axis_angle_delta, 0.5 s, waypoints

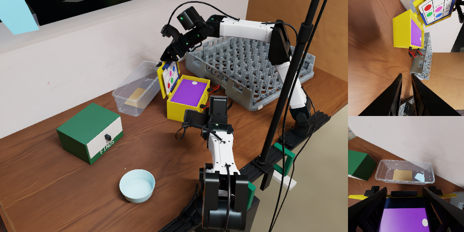R 521 22 255, 66 39 -64, 51 -86 1, 66. L 196 84 157, 67 -52 -52, 28 -47 84, 17. Camera -356 698 881, 58 -48 -66, -63 -77 0

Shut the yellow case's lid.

right position: 0.0 0.0 0.2; rotation: 0.68 -0.22 0.70 0.7; gripper: 5.9
left position: 0.0 0.0 0.0; gripper: 1.8
